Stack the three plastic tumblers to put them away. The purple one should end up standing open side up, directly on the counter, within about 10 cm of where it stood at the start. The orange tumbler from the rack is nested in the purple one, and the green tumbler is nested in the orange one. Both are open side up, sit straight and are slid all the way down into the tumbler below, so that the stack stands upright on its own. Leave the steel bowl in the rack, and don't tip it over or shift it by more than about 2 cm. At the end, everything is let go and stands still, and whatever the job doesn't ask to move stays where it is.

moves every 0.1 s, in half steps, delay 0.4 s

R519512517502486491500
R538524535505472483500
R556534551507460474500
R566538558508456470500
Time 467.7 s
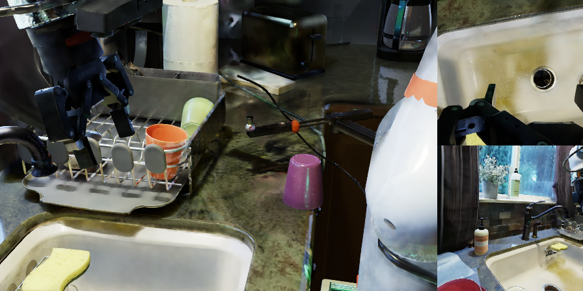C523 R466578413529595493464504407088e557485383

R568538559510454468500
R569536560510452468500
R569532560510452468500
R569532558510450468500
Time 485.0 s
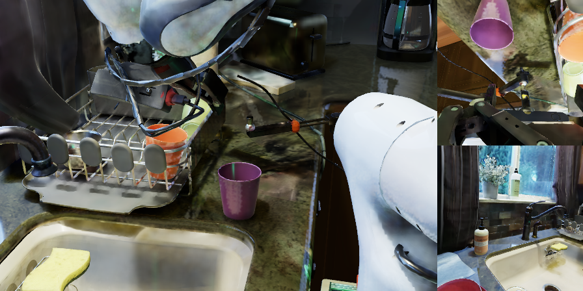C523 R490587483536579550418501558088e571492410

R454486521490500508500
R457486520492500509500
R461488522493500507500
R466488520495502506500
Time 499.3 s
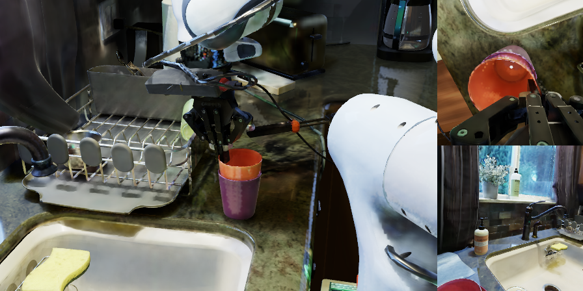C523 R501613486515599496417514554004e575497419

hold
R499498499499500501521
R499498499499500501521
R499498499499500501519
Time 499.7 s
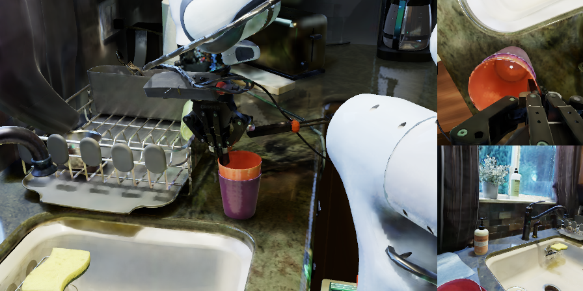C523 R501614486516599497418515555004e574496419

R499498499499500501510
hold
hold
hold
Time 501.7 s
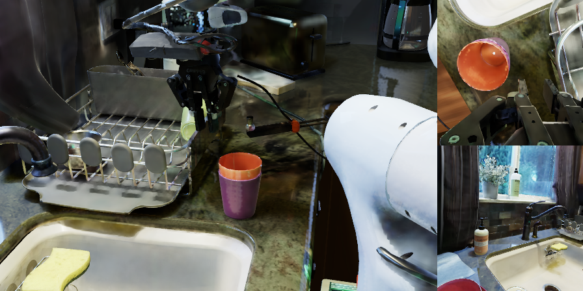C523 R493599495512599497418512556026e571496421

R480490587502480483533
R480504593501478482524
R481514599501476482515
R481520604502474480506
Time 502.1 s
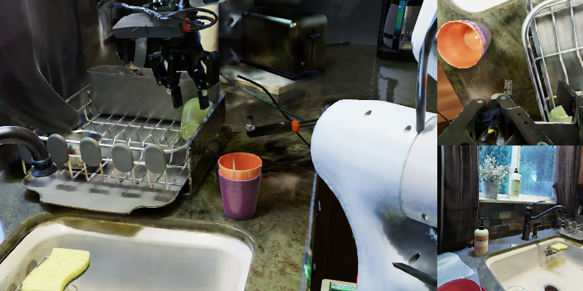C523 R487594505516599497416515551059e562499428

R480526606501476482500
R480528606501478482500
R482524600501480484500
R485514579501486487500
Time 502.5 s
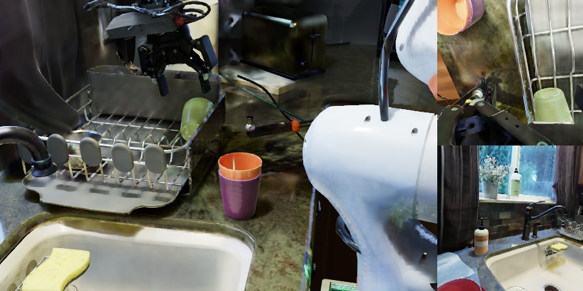C523 R484595517525597500412522542088e555505437

R490512567502490491500
R494506560504494493500
R500504557504494493500
R500500551504496493500
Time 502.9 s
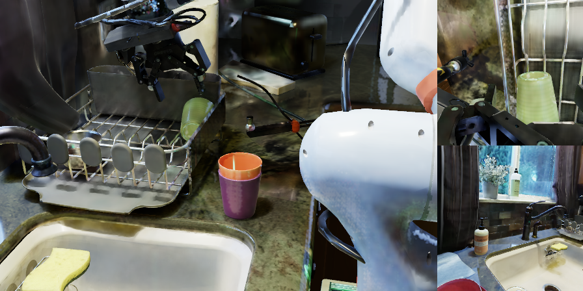C523 R482601529531595503410529532088e548515447

R498498547505496494500
R498494541507496493500
R498492538507496493500
R499490537507496493500
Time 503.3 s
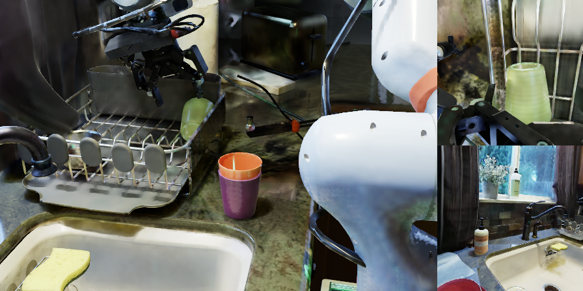C523 R481605535533594503409531529088e544521452

R500490535507496493500
R500488535507496493500
R501486531505498494500
R501482525505498494500
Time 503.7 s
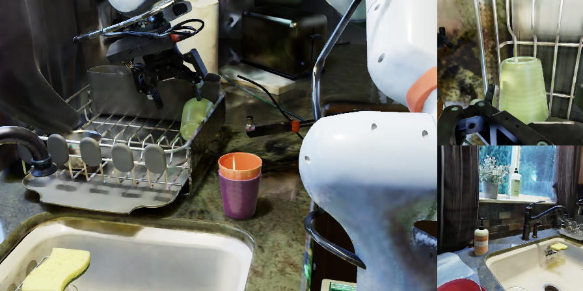C523 R481608539533594503409531528088e542524453

R501480523505498494500
R502478521508498494500
R502476521508498494500
R502476518508498494500
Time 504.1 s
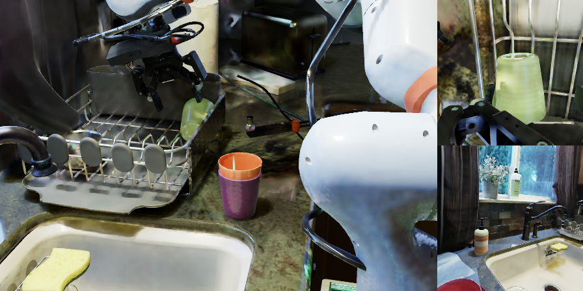C523 R481609541533594503409531527088e541526454

R501480514505498494500
R500486508
R500492506
R502498504
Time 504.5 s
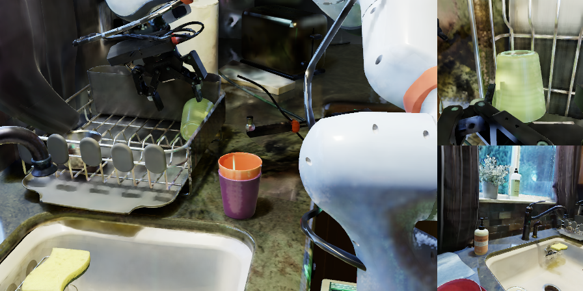C523 R481609542534594504409532527088e540527455

R503502503
R503502500
hold
hold
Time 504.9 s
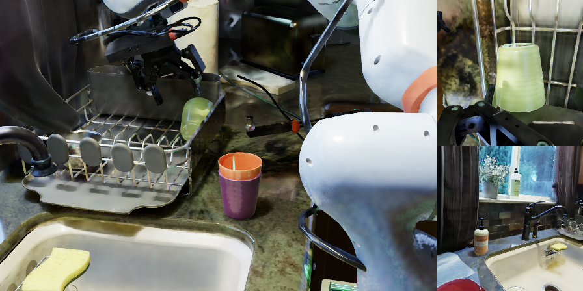C523 R480606543536593506410533527088e539527454

hold
R506520500
R510540501
R517556502
R520566505
R517558505
R514546502
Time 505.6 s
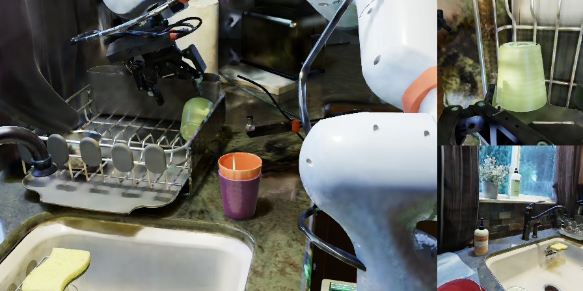C523 R481607544536593506410534527088e539527455

R510528501504502504500
R506518500504502504500
R504510498504502504500
R501508499504502504500
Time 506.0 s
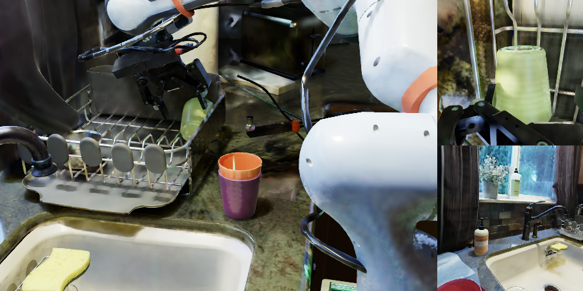C523 R484615544538593504410535526088e540530456

R501508499504502504500
R501508499504502504500
R494508497504502504500
R487510496504502504500
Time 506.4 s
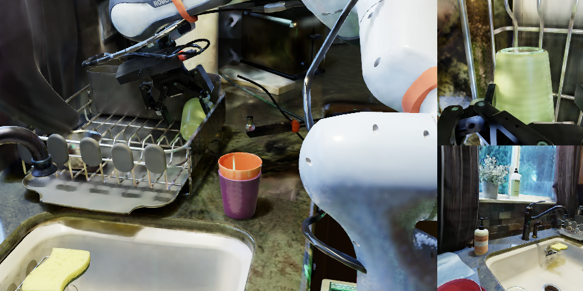C523 R485618545537593504410535526088e540531457

R480510495504502504500
R471512496
R463514496
R456516495
R456518495
R456520495
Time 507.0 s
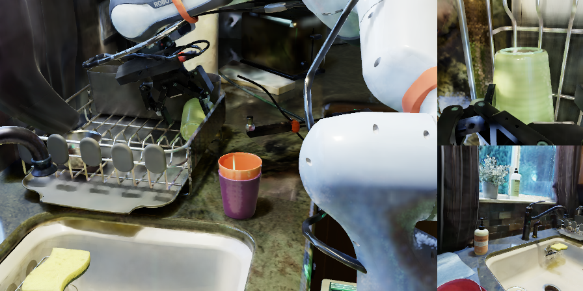C523 R485618545537593505410535526088e540531457

R463520496
R473516500
R485510505
R490504508
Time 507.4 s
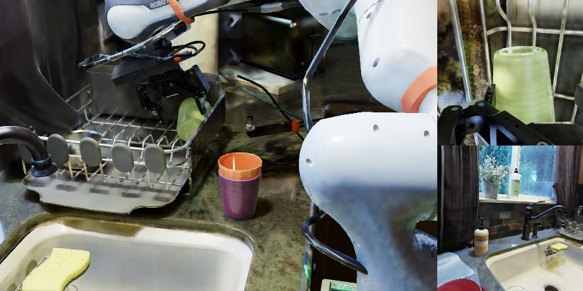C523 R482618544538592506410535526088e539531457

R492478512503504506500
R492456512506502508500
R497434516509500514500
R499420516511496521500
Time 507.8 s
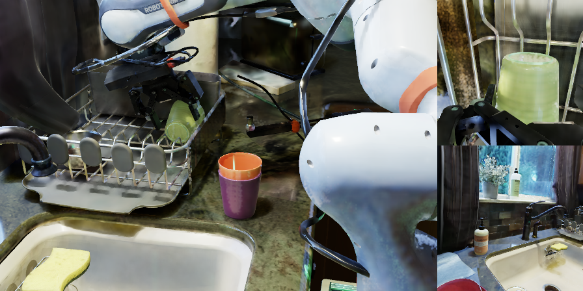C523 R479620543537593505410534526088e538532457

R509408519514494529500
R519408517516490533500
R523436502511490524500
R519466485504492514500
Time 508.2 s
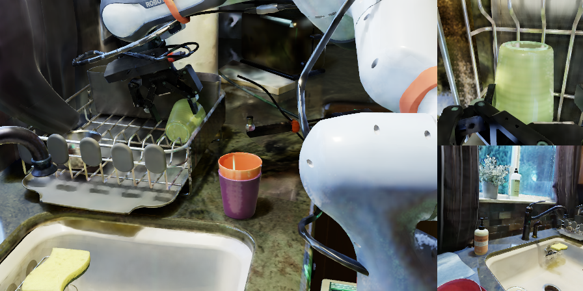C523 R478616546533594508409530527088e539531457

R507490471500494506500
R494502468497496503500
R493502469
R497498473
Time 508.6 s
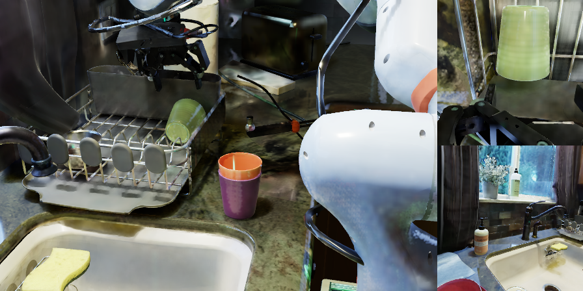C523 R480603553519597518405514527088e548525455

R502492480
R505492488
R505494494
hold
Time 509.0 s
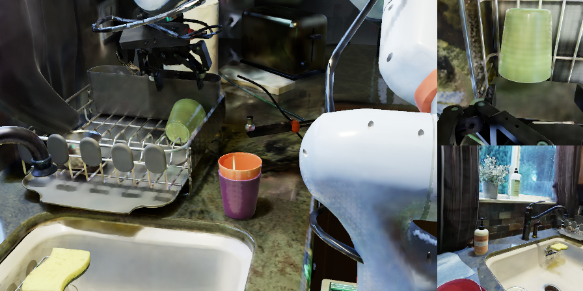C523 R480604551518597518404513525088e550523453

hold
R497504500
R496502502
R497502503
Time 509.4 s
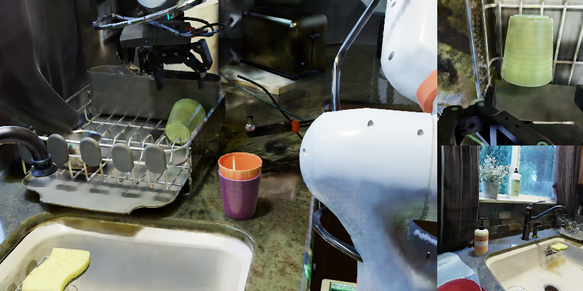C523 R480602549518597517404513525088e551521452

R497502503
R497502503
R497502503
R497502503
R497502503
R497502503
R497502503
R497502503
R497502503
R497502503
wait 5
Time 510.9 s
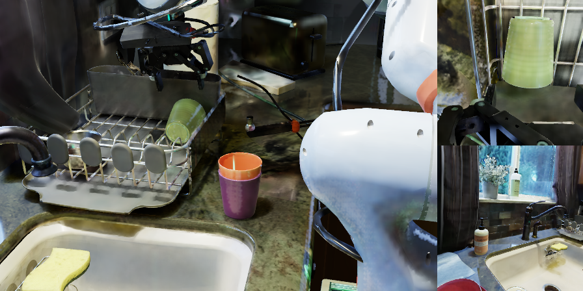C523 R480603549517597517404513525088e551521452

hold
hold
hold
hold
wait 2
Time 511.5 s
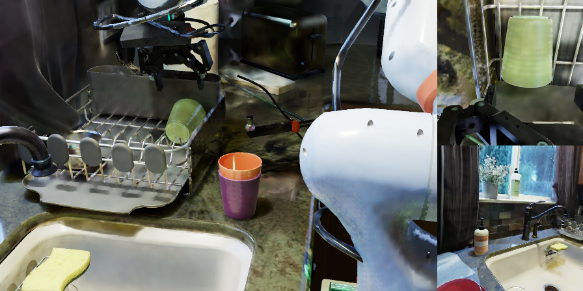C523 R480603549517597517404512526088e551521452

R507518504
R512536505501504499500
R516554509
R518564513
R516566515
R513560512
R510548509
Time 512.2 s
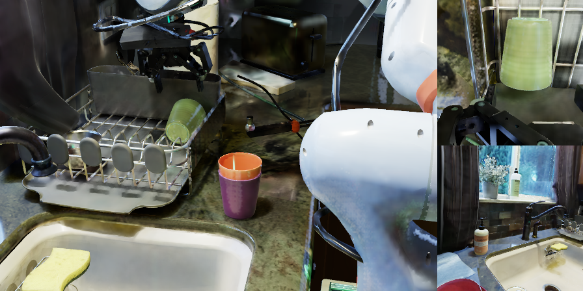C523 R480605549517597516404512526088e552522453

R509530505
R507522504
R509518505
R509518505
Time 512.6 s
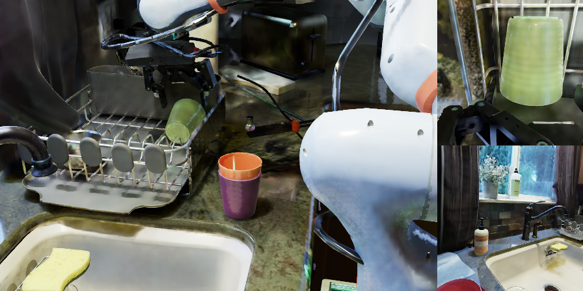C523 R482614551517597515405512527088e552526455

R510522507
R512524505
R512524505
R510518504
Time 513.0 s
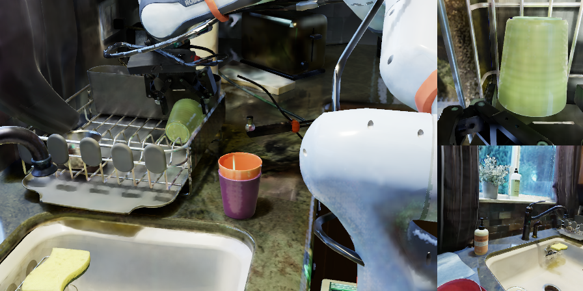C523 R482617552516597515404512527088e552528456

R507512504
R506506503
R506502503
R506502503
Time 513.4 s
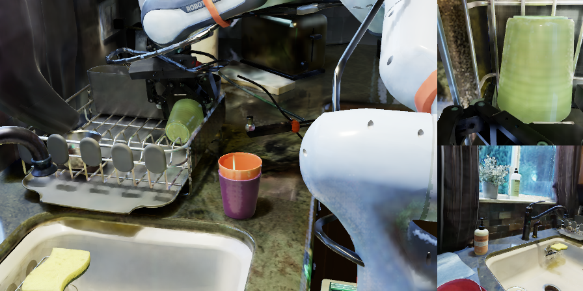C523 R483620552517597515405512527088e552529457

R507502501
R507502501
R507500498
R507496498
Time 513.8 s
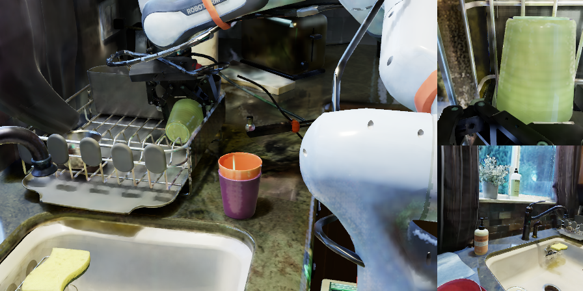C523 R483621552517597515404512527088e553530457

R507494498
R506492497
R504492498
R503496497
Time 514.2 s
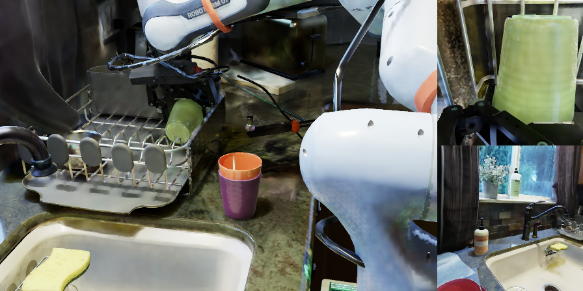C523 R483622553517597517405512527088e553530457

hold
hold
hold
hold
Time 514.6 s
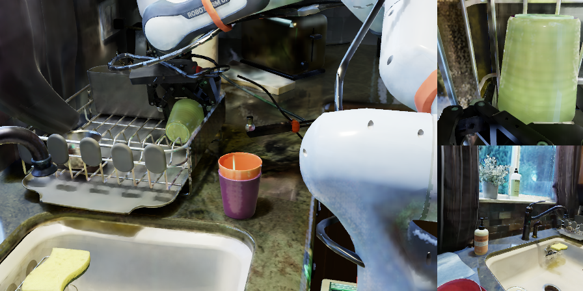C523 R484621553518597518405513527088e552529457

hold
R500500500499500501460
R499500499499500501460
R499500499499500501460
R499500499499500501460
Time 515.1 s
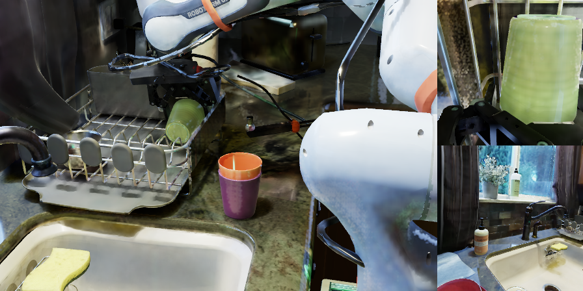C523 R484621553518597518405513527088e552528456

R499502499499500501460
R499502499499500501460
hold
hold
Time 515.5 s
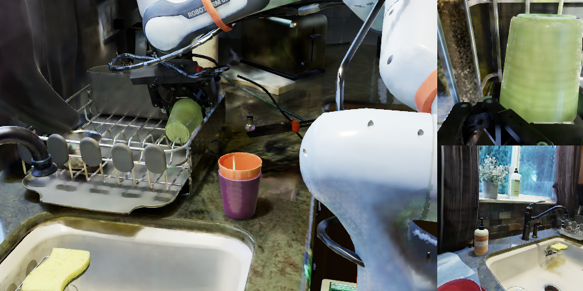C523 R484621553518597518405513527076e553528456

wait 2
R494480495
R490456491
R485424487504500498490
R486398482510502495490
R489376471518504489490
R492364458523506483490
R498372434533508479490
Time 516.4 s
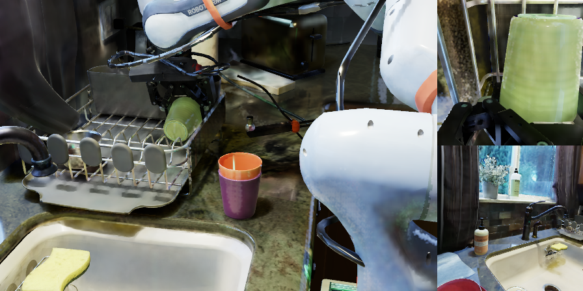C523 R483619553516597518404511527076e553527456

R506384416540510474490
R517408407544510472490
R527424408545510471490
R532442421543508474490
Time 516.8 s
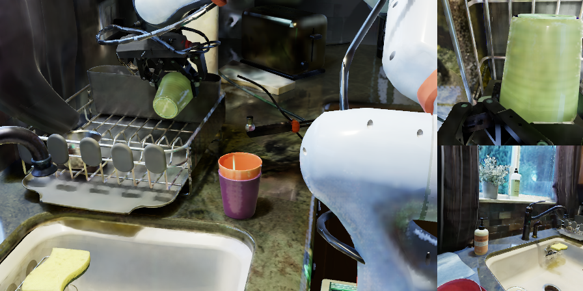C523 R478603550517595526405509529076e552519451

R535452423543508477490
R536458425546506477490
R535462432543506480490
R536466427543504480490
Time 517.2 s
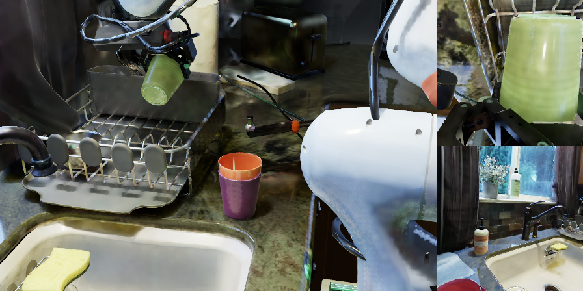C523 R475590536527587540407512536076e550505438

R536468425546504479490e456446370
R535470432544504481490e450456371
R536474427546504479490
R536474427547504478490
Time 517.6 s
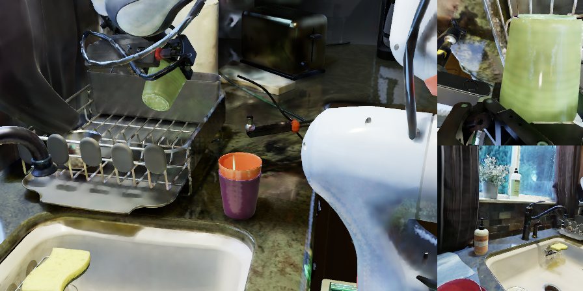C523 R478586524536577553410514541076e547496424

R538474434544504478490
R546470431548508476490
R552466428553508475490
R538468443544506481490
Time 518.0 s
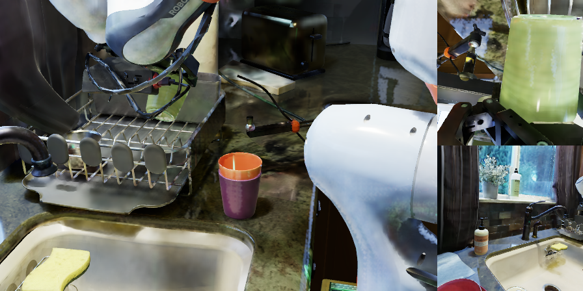C523 R481585511542564564412512546076e540490407

R546474447545506484490
R554478449547506484490
R545482462536506487490
R551482465540504482490
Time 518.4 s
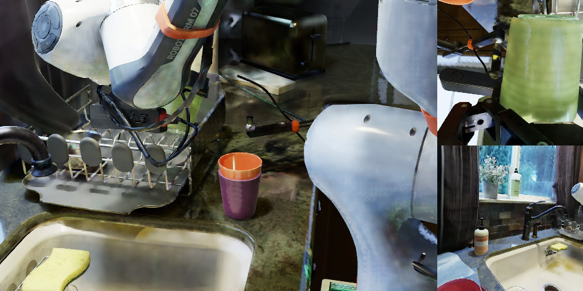C523 R487586500550546573415512551076e527489384

R549480469540504482490
R544482475539502484490
R539486484535500486490
R531486493531498487490
